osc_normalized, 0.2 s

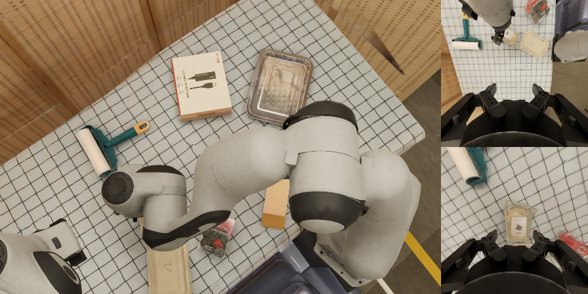R 370 180 93, 0 -1 -100, -45 -89 0, 85. L 325 373 313, 0 0 -100, -100 2 0, 85. Camera 121 96 1275, 23 -16 -96, -57 -82 0

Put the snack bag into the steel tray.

[0.007, -0.001, -0.149, 0.000, -0.001, -0.006, -1.00, 0.000, 0.000, 0.000, 0.000, 0.000, 0.000, -1.00]
